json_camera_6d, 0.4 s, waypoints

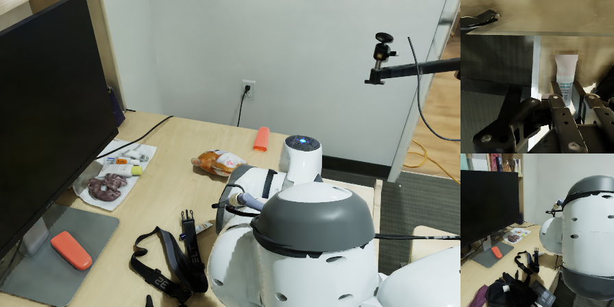R 151 244 1014, 3 77 64, 25 -62 74, 17. Camera 779, 0 -77 -64
{"arm": {"position": [0.151, 0.244, 1.014], "rotation": [-0.968, -0.140, 0.209, 0.250, -0.620, 0.744], "gripper": 0.017}}

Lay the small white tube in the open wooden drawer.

{"arm": {"position": [0.148, 0.245, 1.014], "rotation": [-0.966, -0.161, 0.202, 0.258, -0.621, 0.740], "gripper": 0.032}}
